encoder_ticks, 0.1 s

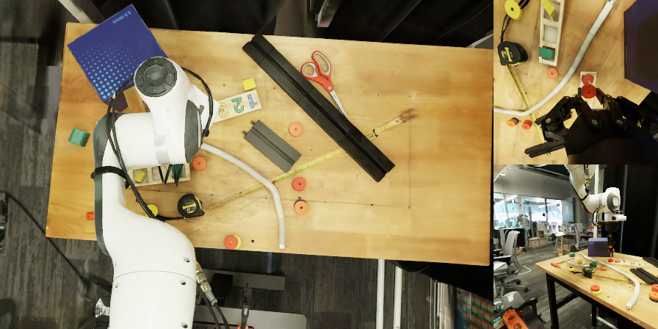R joints 6 38 4 -85 -4 122 75, 708 109 97, 0 0 -100, 90 43 0, 35. Camera 547 -51 1023, 6 1 -100, 12 -99 0
2118,2478,2089,1086,2007,3440,2900,35

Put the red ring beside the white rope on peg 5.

2122,2508,2090,1118,2010,3439,2907,0
